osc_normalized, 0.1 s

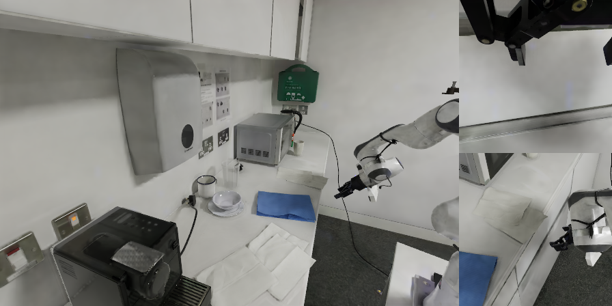R 468 -426 -72, 68 5 -73, 8 -100 0, 87. Camera 226 789 591, 60 -71 -36, -76 -64 -1

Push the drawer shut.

[0.000, 0.000, 0.000, 0.000, 0.000, 0.000, -1.00]
